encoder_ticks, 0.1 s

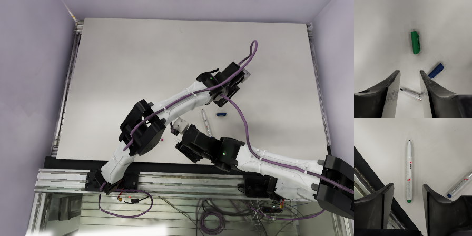R joints 68 86 49 -19 6 9, 141 4 70, 31 47 -83, 84 -54 1, 44. L joints -50 131 110 -39 -3 -4, 346 -107 66, 36 -36 -86, -71 -70 -1, 33. Camera 3 47 880, 29 2 -96, 4 -100 -1
2820,3025,2607,1827,2119,2146,44,1475,3542,3304,1609,2011,2004,33

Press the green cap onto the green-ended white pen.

2820,3025,2607,1827,2119,2146,45,1466,3548,3321,1634,1975,1955,33
